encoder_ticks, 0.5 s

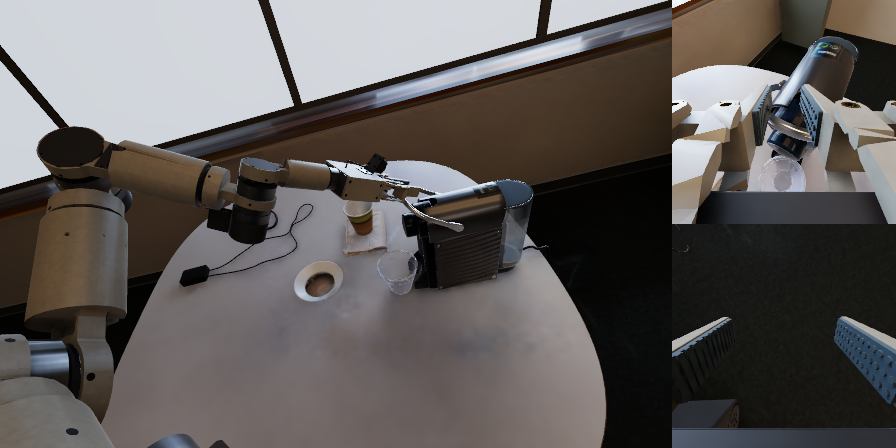R joints 118 -87 69 83 -11 -59 -155, 499 -457 -120, 52 -6 -85, -2 -100 6, 76. L joints -56 48 48 -114 -35 30 -89, 709 301 283, 75 -31 -58, -39 -92 -1, 24. Base. Head 38 45. Camera 251 29 675, 51 57 -64, 57 -78 -25
3394,1058,2837,2996,1924,1373,282,76,1407,2593,2590,748,1649,2388,1036,24,0,0,2048,2481,2556

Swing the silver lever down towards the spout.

3394,1058,2837,2996,1924,1373,282,76,1532,2523,2505,727,1776,2437,1030,25,0,0,2048,2482,2556
